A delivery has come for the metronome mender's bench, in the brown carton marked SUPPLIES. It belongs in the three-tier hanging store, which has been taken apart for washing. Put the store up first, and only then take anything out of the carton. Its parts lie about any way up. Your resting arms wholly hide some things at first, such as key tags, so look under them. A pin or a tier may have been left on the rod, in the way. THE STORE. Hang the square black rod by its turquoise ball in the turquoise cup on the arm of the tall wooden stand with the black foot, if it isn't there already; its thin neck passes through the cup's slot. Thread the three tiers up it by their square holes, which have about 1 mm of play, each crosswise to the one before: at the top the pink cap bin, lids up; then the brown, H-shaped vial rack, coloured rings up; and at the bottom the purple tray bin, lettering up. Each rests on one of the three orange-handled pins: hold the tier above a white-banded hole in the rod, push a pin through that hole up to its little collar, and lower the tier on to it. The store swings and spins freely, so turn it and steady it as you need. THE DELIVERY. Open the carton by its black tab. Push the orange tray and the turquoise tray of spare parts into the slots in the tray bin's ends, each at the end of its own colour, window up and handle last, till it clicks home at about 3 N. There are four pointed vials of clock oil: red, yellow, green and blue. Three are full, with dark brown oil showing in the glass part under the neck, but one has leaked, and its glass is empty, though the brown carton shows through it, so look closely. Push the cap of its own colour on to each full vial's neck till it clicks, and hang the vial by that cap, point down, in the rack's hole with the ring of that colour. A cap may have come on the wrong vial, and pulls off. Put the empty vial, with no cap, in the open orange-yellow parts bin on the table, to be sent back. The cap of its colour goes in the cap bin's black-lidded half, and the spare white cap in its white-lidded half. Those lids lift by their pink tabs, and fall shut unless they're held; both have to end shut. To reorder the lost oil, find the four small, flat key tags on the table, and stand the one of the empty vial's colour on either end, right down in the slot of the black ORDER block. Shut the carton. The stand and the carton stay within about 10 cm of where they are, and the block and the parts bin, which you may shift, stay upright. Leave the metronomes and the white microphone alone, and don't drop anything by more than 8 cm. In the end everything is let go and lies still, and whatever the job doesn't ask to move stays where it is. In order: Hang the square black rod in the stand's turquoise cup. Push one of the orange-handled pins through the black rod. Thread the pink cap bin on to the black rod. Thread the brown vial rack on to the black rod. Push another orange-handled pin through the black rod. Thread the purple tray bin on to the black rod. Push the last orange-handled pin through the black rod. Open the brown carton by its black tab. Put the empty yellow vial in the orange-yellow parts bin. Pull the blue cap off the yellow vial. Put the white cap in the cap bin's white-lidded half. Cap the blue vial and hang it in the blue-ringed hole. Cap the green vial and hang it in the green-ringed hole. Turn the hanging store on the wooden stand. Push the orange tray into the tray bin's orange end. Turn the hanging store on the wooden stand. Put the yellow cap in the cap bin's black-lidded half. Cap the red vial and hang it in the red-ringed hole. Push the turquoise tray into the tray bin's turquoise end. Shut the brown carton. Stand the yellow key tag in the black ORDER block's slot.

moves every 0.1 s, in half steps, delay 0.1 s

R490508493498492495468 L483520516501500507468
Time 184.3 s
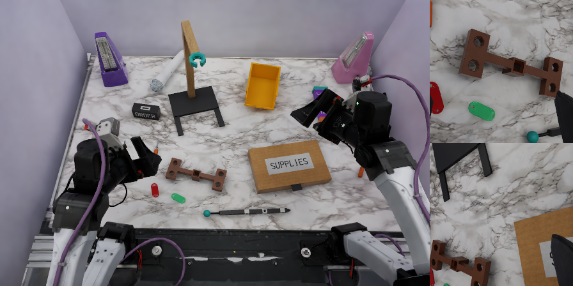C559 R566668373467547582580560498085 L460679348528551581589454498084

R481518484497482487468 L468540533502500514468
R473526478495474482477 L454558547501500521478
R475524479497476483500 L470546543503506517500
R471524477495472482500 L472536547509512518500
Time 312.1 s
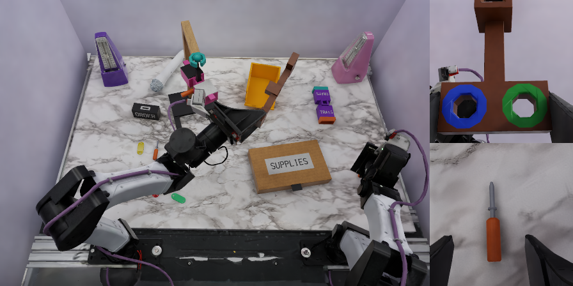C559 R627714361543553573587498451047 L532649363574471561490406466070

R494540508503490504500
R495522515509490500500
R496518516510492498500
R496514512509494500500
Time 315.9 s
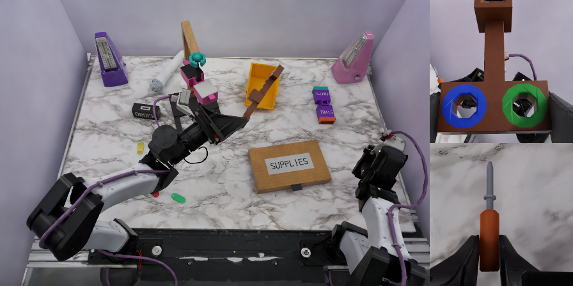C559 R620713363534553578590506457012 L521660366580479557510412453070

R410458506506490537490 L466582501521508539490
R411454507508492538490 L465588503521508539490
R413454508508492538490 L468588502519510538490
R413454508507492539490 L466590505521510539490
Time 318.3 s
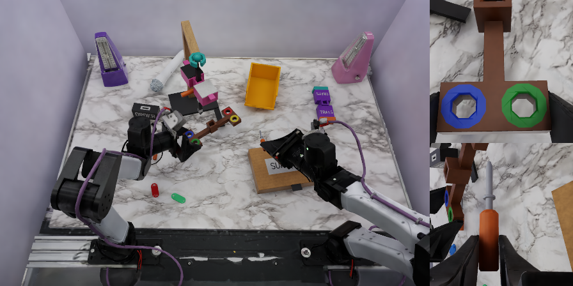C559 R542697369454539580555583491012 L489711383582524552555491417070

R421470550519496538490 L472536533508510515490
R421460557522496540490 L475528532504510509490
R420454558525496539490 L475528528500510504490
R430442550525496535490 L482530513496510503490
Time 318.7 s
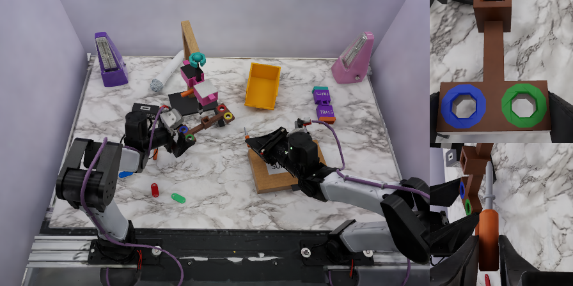C559 R531703375449534579546588492012 L485714390580527553555501417070

R440432548526496533490 L487528507495510502490
R451432545525498530490 L493524505493510501490
R455450540521498526490 L495522506493508501490
R462466532516498521490 L493522505493508501490
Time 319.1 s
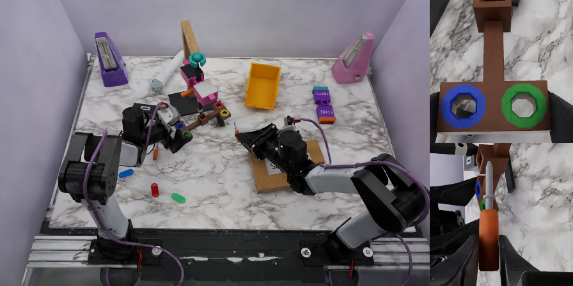C559 R525703381445526580538592496012 L482715394580527553555503416070

R466466528515498519490 L495524502491508500490
R468460524518498518490 L495526497491508500490
R471458523516498517490 L496526498491508500490
R471460522516498517490 L496526496491508500490
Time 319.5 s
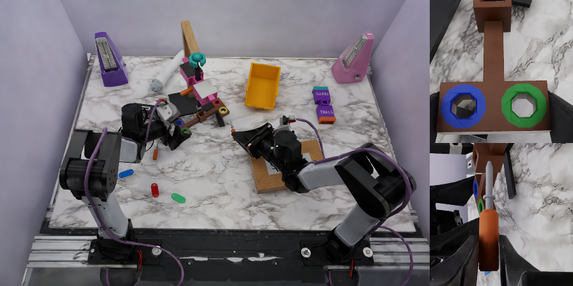C559 R522706383444524580535593497012 L481716396580527554555504416070

R471464522514498516490 L497524496492508498490
R471466522513498515490 L496524496492506498490
R476464517512498512490 L497522492492506498490
R478460513512498512490 L500520491492506498490
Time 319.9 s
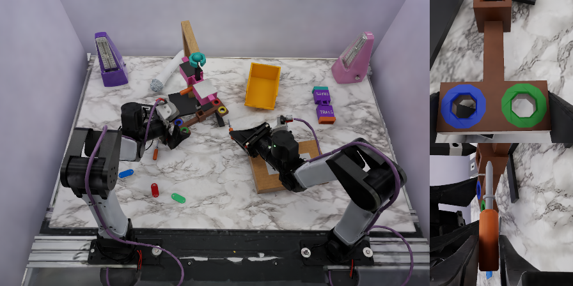C559 R520707385444522580534594498013 L480716397580528553555504416070

R481458511512498512490 L500518491494508499490
R481458511512498512490 L500518491494508499490
R481460511512498512490 L500518491492506498490
R483462512511498510490 L500518491492506498490
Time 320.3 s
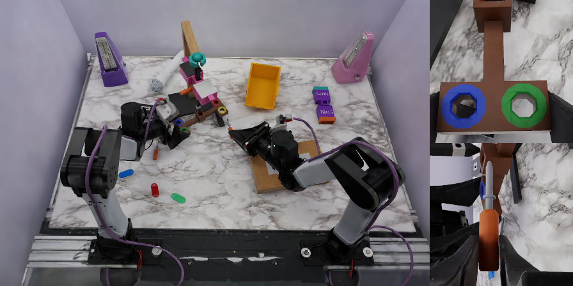C559 R520706385443520580533595499013 L480717397580528553554503416070

R487468509509498509490 L503514490494504499490
R491478504506500505490 L504508493
R496492500 L502502496
hold
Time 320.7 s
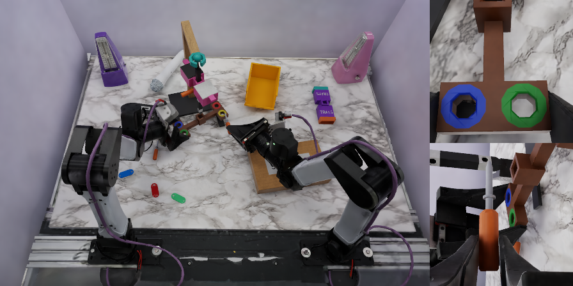C559 R518701387442514580528596504013 L480719396581529551553501415070

hold
R504504502
R504504502
R504504502
R504504502
R504504502
R504504502
R504502502
R504504502
R504504502
R504502502
R504502502
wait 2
L501500503
L502502505
L502502505
L501502507
L499502506
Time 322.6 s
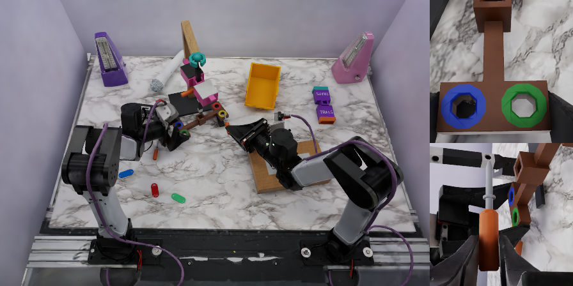C559 R517701386442514580528596504013 L480719396581529550552500415070

L499500506
L501498507
L501498507
L501498507
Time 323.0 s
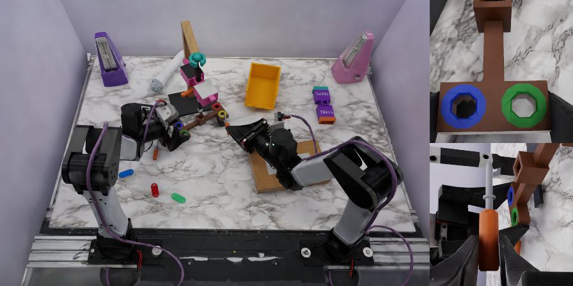C559 R517702386442514580528596504013 L480719396581529550552500415070

L500498504
L500498504
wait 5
L500494500
L500488500
L498482499
L498476499
L499476497
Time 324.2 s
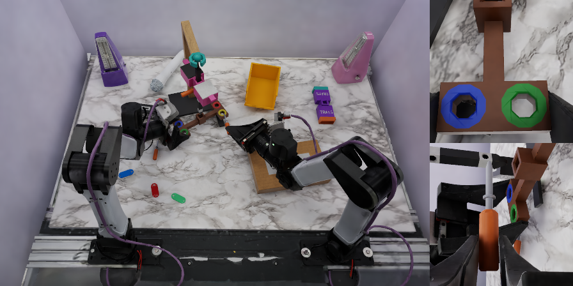C559 R517702386442514580529596504013 L480719397581529550553500415070

L502470496
L501464498
L499464497
L499462497
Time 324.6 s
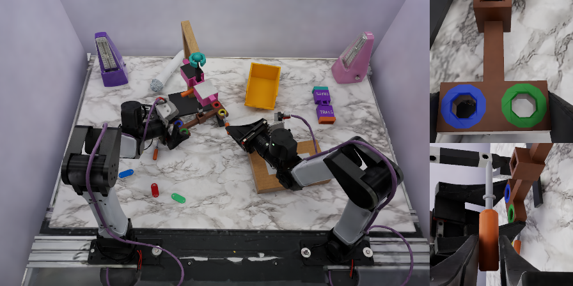C559 R517702386442514580529596504013 L480718397581530550553500415070

L500464496
L500466496
L499466497
L500464496
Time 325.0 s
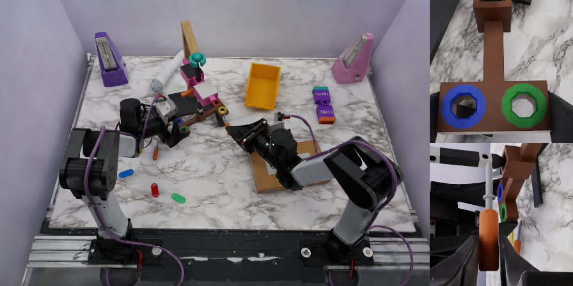C559 R517702386442514580529596504013 L480715397581530550553500415070

L500466496
L500464496
L500464496
L501466494
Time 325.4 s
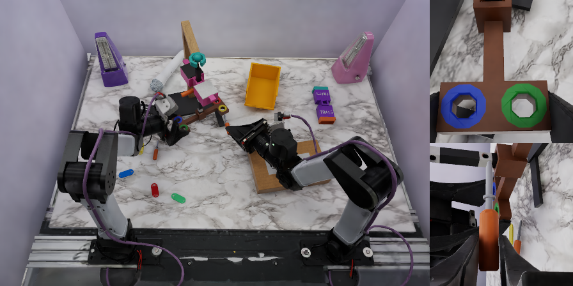C559 R517702386442514580529596504013 L480712397581530550553500415070

L501464494
L501464494
L500464496503502499490
L498464495
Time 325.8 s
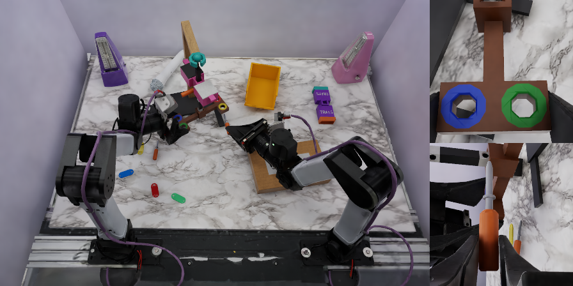C559 R517702386442514580529596504013 L480710397581530550553500415070

L499464493
L499464493
L499462493
L499462493
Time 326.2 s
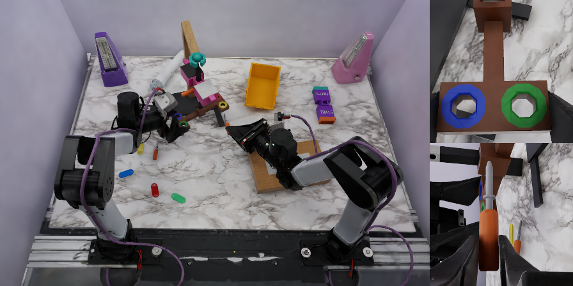C559 R517702386442514580529596504013 L480708397581530550553500415070

L500464491
L500464491
L500462491
L499464493
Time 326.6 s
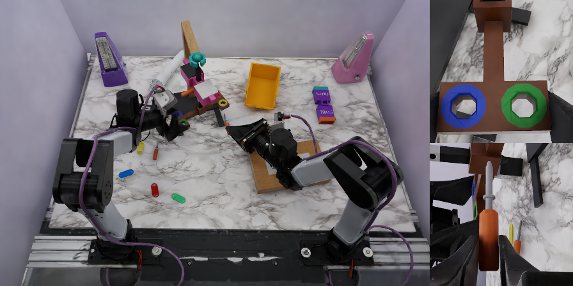C559 R517702386442514580529596504013 L480705397581530550553500415070

L500462491
L500462491
L500464491
L500462491
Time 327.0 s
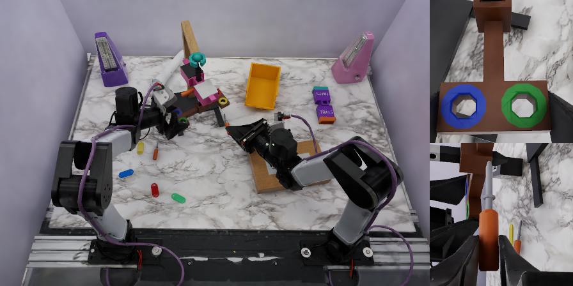C559 R517702386442514580529596504013 L480702397581530550553500415070

L500462491
L500464491
L500462491
L498462490
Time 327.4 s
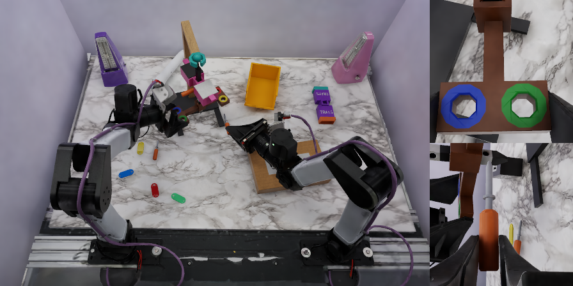C559 R517702386442514580529596504013 L480700398581530551553500415070

L499464488
L499462488
L499462488
L500464491
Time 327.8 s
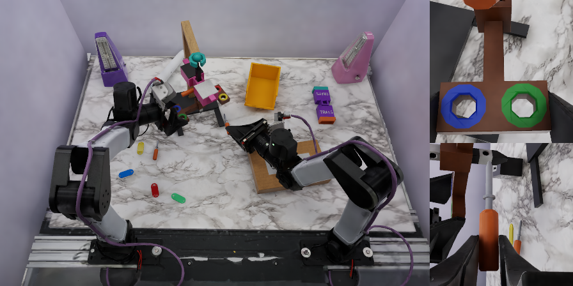C559 R517702386442514580529596504013 L480697397581530550553500415070

L500462491
L498462490
L499464488
L499462488
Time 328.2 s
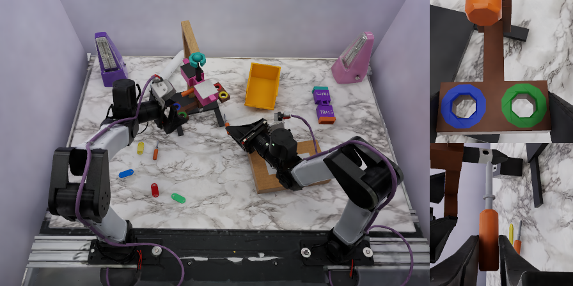C559 R517702386442514580529596504013 L480695398581530550553500415070

L499462488
L499464488
L499462488
L499462488
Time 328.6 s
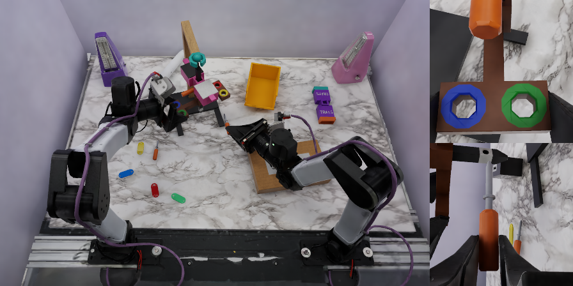C559 R517702386442514580529596504013 L480693398581530551553500415070

L499462488
L499460488
L500460487
L500462487
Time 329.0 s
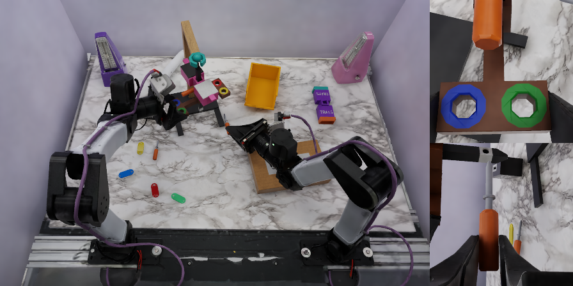C559 R517702386442514580529596504013 L480690398581530551553500415070

L499464488
L500468491
L500474491
L500476491
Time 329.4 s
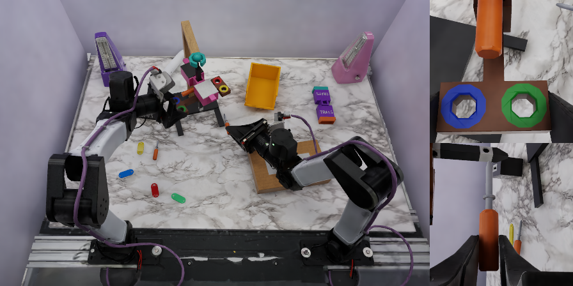C559 R517702386442514580529596504013 L480688398581530551553500415070

L501480489
L501480489
L501480489
L501480489
L500480491
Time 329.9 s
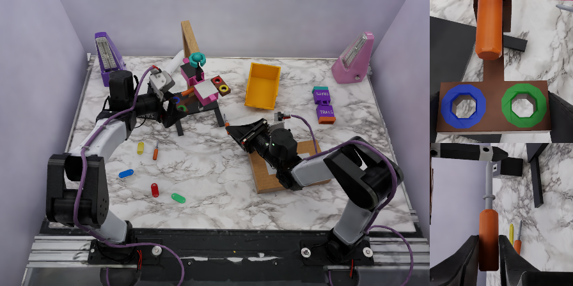C559 R517702386442514580529596504013 L480687398581530551553500415070

L499482493
L500490496
hold
L499506497
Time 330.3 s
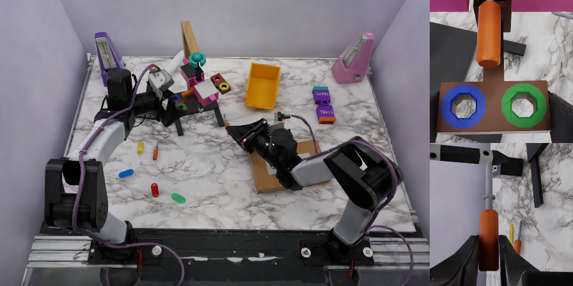C559 R517702386442514580529596504013 L480684397581529551553502415070

L501506498
L501506498
L500506500
L500506500
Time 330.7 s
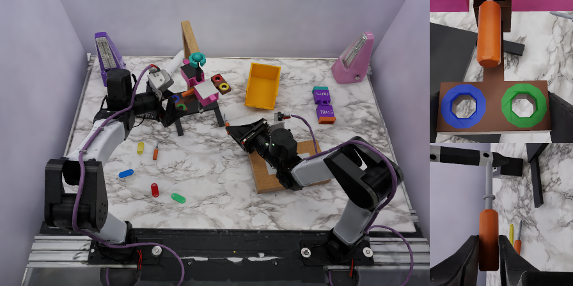C559 R517702386442514580528596504013 L480684397582528550552501415070

L500506500
L500506500
L500506500
L500506500
L500506500
L500506500
L500504500
L500504500
L500504500
L500506500
R494488499501486498490 L500504500
R488476496502472496490 L500504500
R475464492502458496490 L500504500
R462454490504450497490 L500504500
R450460493502446496490 L500504500
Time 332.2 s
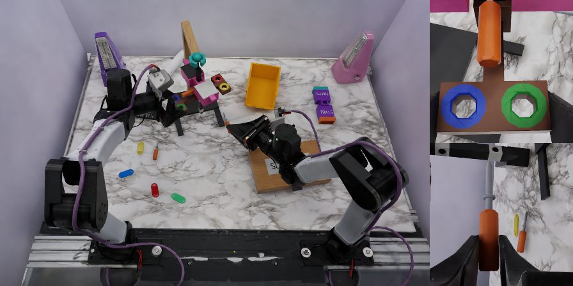C559 R517698386434514574527596506013 L480684397582528550552501415070

R446476496498446495490 L500504500
R462494497496460494490 L500504500
R469512505495470493490
R475532510491480491490
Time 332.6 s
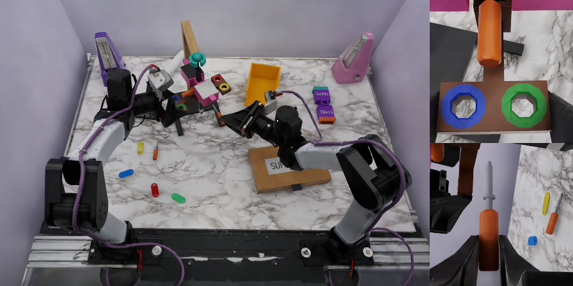C559 R511689387420509559522596515013 L480684397582529550552501415070

R476538517492486489490
R479528519495490493490
R480520517496494494490
R479516514497494496490
